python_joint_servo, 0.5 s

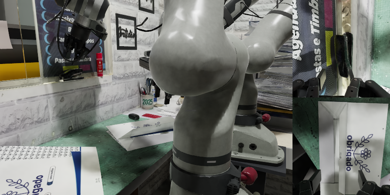R joints 32 -48 -31 -175 -42 133 -24, 301 -199 175, 18 -10 -98, 85 -48 20, 71. L joints -7 12 -19 -107 30 147 45, 674 -60 336, 53 -3 -85, -85 3 -53, 48. Camera -121 631 372, 50 -84 -20, -86 -51 0
right.servo_j([0.555, -0.837, -0.545, -3.062, -0.741, 2.324, -0.427])
right.gripper.move(0.071)
left.servo_j([-0.125, 0.217, -0.326, -1.875, 0.525, 2.558, 0.790])
left.gripper.move(0.048)

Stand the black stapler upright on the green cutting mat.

right.servo_j([0.547, -0.447, -0.654, -3.030, -0.910, 2.685, -0.323])
left.servo_j([-0.148, 0.299, -0.296, -1.847, 0.598, 2.600, 0.725])
